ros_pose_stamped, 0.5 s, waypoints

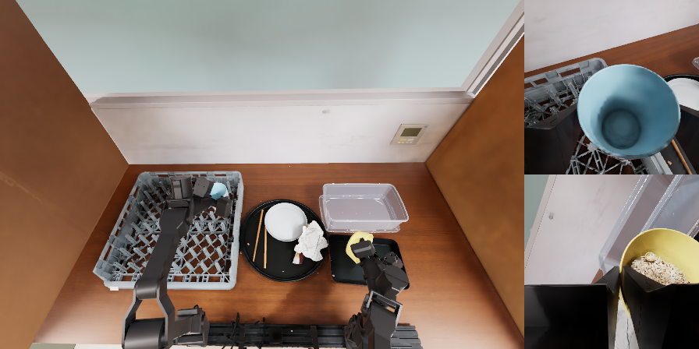R 264 -300 156, 98 -4 -21, -20 -51 -84, 2. L 402 214 236, 74 -33 -58, -40 -92 1, 73. Camera -58 19 899, 64 4 -77, 3 -100 -3
right_pose: {position: {x: 0.2636, y: -0.2999, z: 0.1559}, orientation: {x: -0.669, y: 0.396, z: -0.553, w: 0.299}}
right_gripper: {position: 0.0020}
left_pose: {position: {x: 0.4017, y: 0.2141, z: 0.2360}, orientation: {x: 0.872, y: -0.179, z: 0.446, w: 0.095}}
left_gripper: {position: 0.0729}

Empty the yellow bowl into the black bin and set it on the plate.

right_pose: {position: {x: 0.2692, y: -0.3035, z: 0.1563}, orientation: {x: -0.542, y: 0.555, z: -0.457, w: 0.435}}
right_gripper: {position: 0.0000}
left_pose: {position: {x: 0.4018, y: 0.2141, z: 0.2361}, orientation: {x: 0.872, y: -0.178, z: 0.446, w: 0.095}}
left_gripper: {position: 0.0668}
